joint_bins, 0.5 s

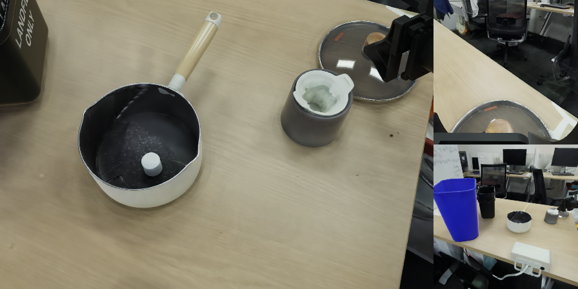R joints -36 146 100 26 -22 -9, 570 -336 51, 93 -20 -31, -20 -98 2, 58. Camera 403 153 559, 35 -29 -89, -63 -77 1

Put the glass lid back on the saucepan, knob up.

129 132 135 125 129 129 170
